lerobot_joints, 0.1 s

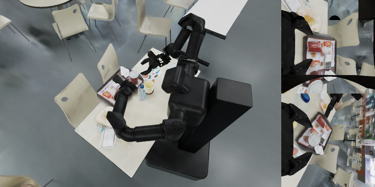R joints -6 -133 54 -153 -93 -27 -20, 373 -315 189, 75 19 -64, 24 -97 0, 107. L joints -93 23 -98 -105 143 18 71, 471 -69 148, 43 -14 -89, -30 -95 0, 107. Camera 92 585 1312, 15 -50 -85, -96 -29 0
{"right_j1.pos": -5.6, "right_j2.pos": -132.7, "right_j3.pos": 53.9, "right_j4.pos": -153.0, "right_j5.pos": -93.3, "right_j6.pos": -27.2, "right_j7.pos": -20.4, "right_grip.pos": 99, "left_j1.pos": -93.0, "left_j2.pos": 23.5, "left_j3.pos": -97.7, "left_j4.pos": -104.9, "left_j5.pos": 143.2, "left_j6.pos": 18.1, "left_j7.pos": 70.7, "left_grip.pos": 100}

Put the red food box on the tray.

{"done": true}
